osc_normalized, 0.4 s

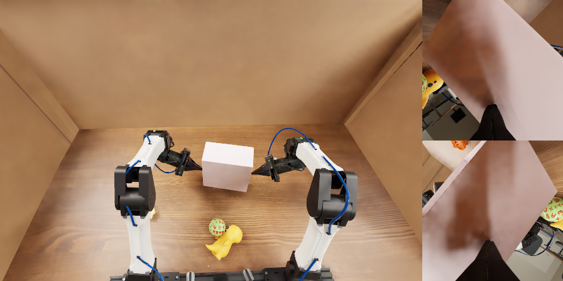R 346 -143 174, -2 91 -40, -78 -27 -57, 0. L 375 72 173, -18 -90 -40, 62 -42 66, 0. Camera -41 42 873, 62 -2 -78, -4 -100 0

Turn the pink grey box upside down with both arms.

[0.007, -0.019, -0.019, 0.014, 0.420, -0.144, 1.00, -0.005, -0.018, -0.019, 0.089, 0.404, 0.157, 1.00]
